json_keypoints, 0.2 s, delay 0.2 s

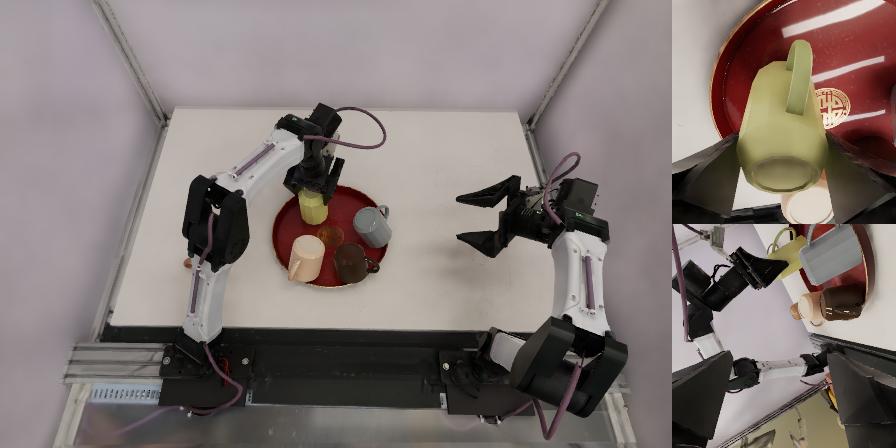R 252 -237 233, 55 71 -45, -47 -18 -87, 86. L 384 86 109, 24 -7 -97, -27 -96 0, 68. Camera -181 16 939, 50 1 -86, 2 -100 0
{"right": {"points": [186.7, -322.1, 286.0, 277.2, -227.3, 278.6, 227.7, -246.9, 186.4]}, "left": {"points": [355.7, 94.2, 225.7, 371.9, 43.8, 109.3, 396.0, 128.5, 109.3]}}

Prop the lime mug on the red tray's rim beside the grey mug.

{"right": {"points": [186.7, -322.1, 286.1, 277.2, -227.2, 278.9, 227.7, -246.9, 186.6]}, "left": {"points": [343.3, 44.4, 247.1, 385.1, -6.3, 142.1, 402.0, 52.7, 138.3]}}
